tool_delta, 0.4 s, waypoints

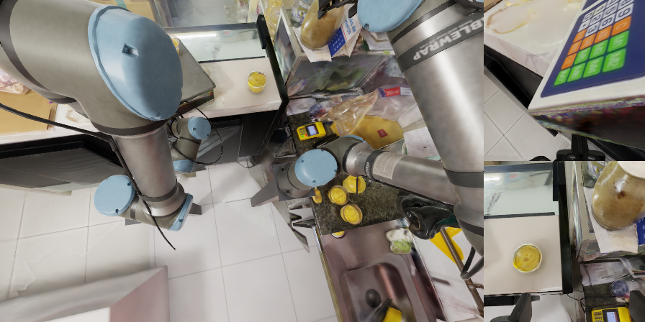R 282 326 540, -7 88 47, 99 0 15, 87. L -308 738 384, -68 65 34, 62 27 73, 0. Camera 746, 7 95 31, 100 -7 0

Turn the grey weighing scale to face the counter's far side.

R500500500500500500501 L504499497500499499500
